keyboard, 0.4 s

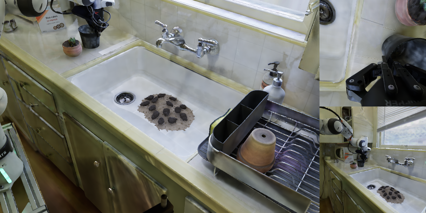R -318 655 1391, -10 97 20, -87 -18 46, 5. Camera 918, 0 63 78, 100 0 0

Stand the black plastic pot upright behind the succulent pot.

> x5
